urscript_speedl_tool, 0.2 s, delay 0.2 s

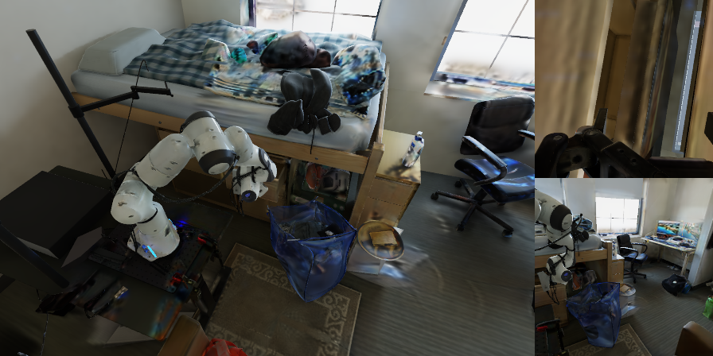R -71 991 1125, 3 34 94, 1 -94 34, 88. Camera 1799, 0 69 73, 100 0 0

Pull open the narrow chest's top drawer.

speedl(in_tool([-0.001, 0.001, 0.001, 0.00, 0.00, 0.00]), a=5)
rq_move(0)
